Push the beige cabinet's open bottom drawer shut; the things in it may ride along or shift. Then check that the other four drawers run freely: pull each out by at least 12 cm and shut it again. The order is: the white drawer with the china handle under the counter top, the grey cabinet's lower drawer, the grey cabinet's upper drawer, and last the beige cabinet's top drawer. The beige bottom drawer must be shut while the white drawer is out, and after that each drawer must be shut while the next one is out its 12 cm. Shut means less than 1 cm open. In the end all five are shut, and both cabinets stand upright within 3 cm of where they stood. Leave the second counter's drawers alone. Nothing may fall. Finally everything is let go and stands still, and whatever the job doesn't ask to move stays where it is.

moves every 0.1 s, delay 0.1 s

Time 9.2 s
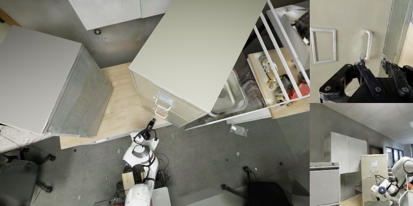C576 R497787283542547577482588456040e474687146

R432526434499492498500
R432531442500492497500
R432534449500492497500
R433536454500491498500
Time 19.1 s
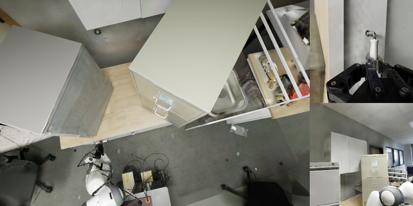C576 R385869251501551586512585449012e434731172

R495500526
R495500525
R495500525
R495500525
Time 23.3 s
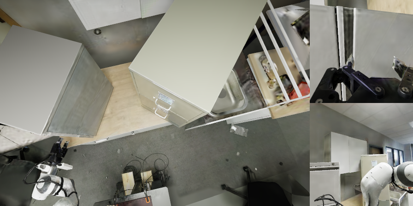C576 R350778258516527595495596474084e430697148

R500501510
R500501506
R500500503
hold
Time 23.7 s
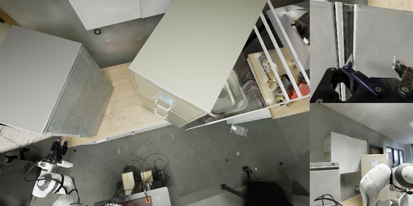C576 R350779261516526595495597474084e430699150

R500499498
R500499498
R500499498
R501499499
R501499501
R503499506
R504499510
R505500513
R505501514
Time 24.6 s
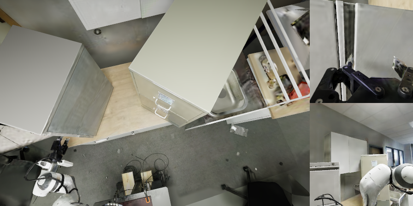C576 R351778262516526595495597474084e430699151

R504502513
R503502512
R503502511
R502502510
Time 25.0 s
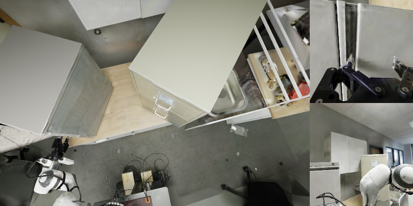C576 R352778265516526595495597474084e431700152

R502503510
R502503510
R502503508
R501503506
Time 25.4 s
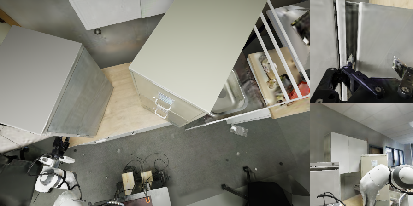C576 R352778267516526595495597474084e431700152

R500502504
R500502502
R500502502
R500502502
R500501502
hold
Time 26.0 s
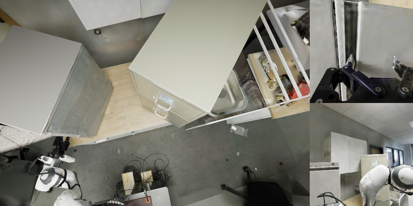C576 R353779268516526595495596474084e431701153

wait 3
R499502498
R498505497
R499508497
R499511497499500500500
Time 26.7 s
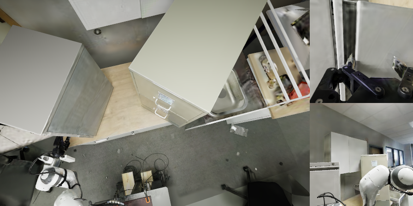C576 R352779268516526595496596474084e430701153

R500519498497500501500
R500529497496501501500
R500542497493501502500
R500555496491501502500
R497555487491501502500
R494555477491501502500
R490555463491500502500
R486556449491500502500
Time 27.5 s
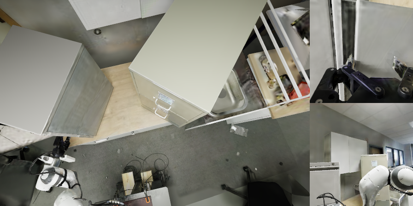C576 R352779268516526595496597475084e429701153

R482557436490500502500
R478557424490500502500
R476557416488499502500
R475558412488498502500
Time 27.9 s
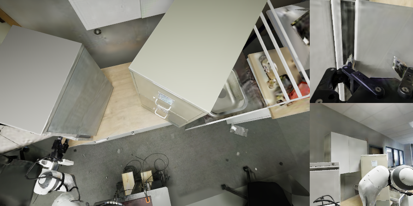C576 R350779260518523596496597477084e428700150

R475557412488497502500
R475555413488497502500
R476554416488497502500
R477552419488497502500
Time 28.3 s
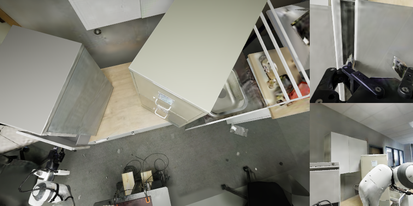C576 R345779245519523596495597478084e426697146

R480551427488497502500
R482550434488497502500
R485550447488497502500
R489550457488497502500
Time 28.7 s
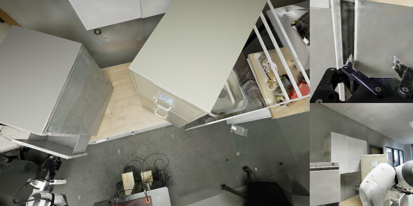C576 R342779233518523596495597477084e424695142

R491550465488497502500e492505500
R492550469489497502500
R493550470489497502500
R493550470488497502500
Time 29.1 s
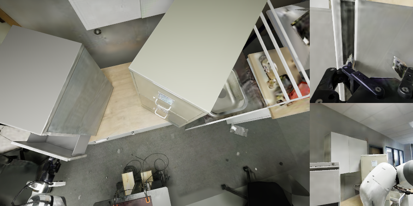C576 R341779232518523596495597478084e424695141

R493550470488497502500
R493550470488497502500
R495541479490497502500
R498531488491497501500
R501518498493497501500
R504506509496497500500
R510502522497498500500
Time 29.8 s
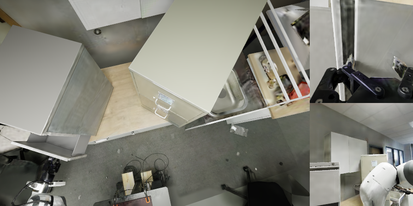C576 R341779233516524596495597476084e424695141

R516499534
R516498534
R518498542
R520498546
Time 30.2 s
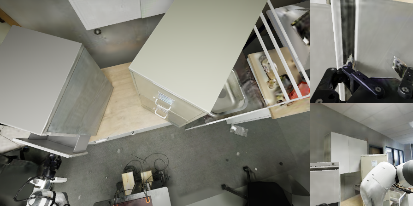C576 R343779240515526596495597475084e425695142

R518498540
R519498544
R520498547
R518498540
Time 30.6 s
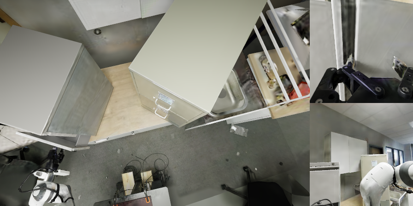C576 R346779250514526596496597474084e427696146

R518498542
R518498542
R516498534
R515498532
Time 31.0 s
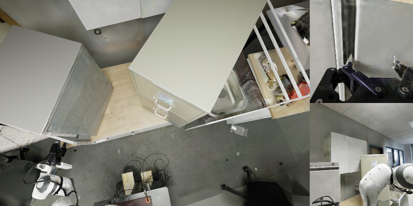C576 R348779260514526596496597474084e428698149

R515498529
R514498526
R513498525
R513498522
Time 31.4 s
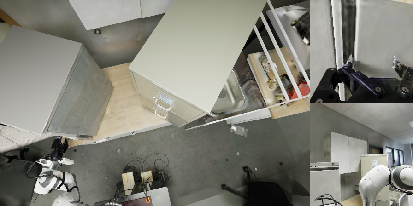C576 R350779265514526596496597474084e428700151

R512498520
R511498518
R511498517
R511498516
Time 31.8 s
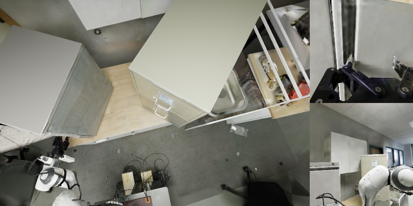C576 R351779269515526595496597474084e429701152

R510498515
R511498515
R511498517
R511498518
R512497519
R512497519
R512497519
R512497519
R512497519
R512497519
R512497519
R512498519
R512497519
R508497507
R504497494
R500496479
R496496465
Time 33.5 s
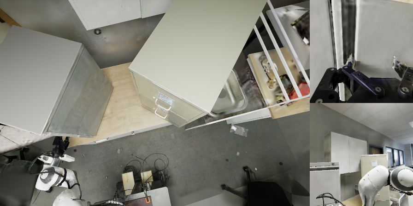C576 R351779269514526595496597474084e428701152

R491489445
R490483430
R493461427500503500500
R498441431501504500500
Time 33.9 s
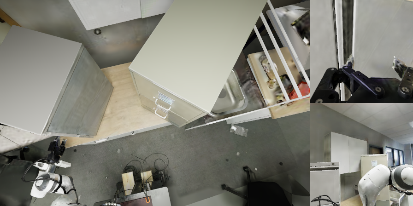C576 R342775253513527596496596474084e428696146

R508421450501504500500
R516411467501503499500
R521408480500503498500
R522410486499503498500
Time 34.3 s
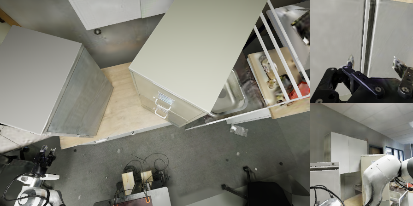C576 R340751245514525596495597476084e431688137

R519414489
R514416492
R512418497
R511419502
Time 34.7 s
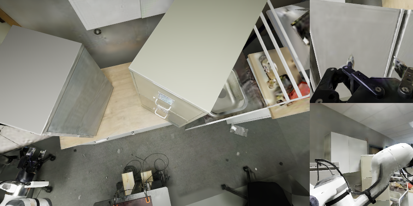C576 R343719244515523596496597477084e437682128

R515432519
R519445535497501500500
R519470542497501500500
R517491543496501500500
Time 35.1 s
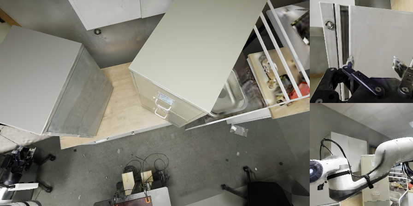C576 R347700252516522596496598478084e439681127

R509506528495500501500
R502511515496500501500
R498509503496500501500
R498506498
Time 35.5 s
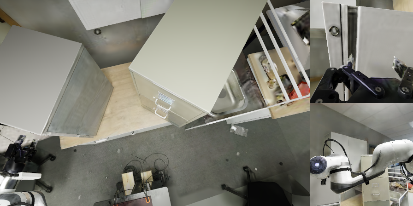C576 R350701260516524596496597477084e439682131

R499504496
R499504496
R500505497
R501504498
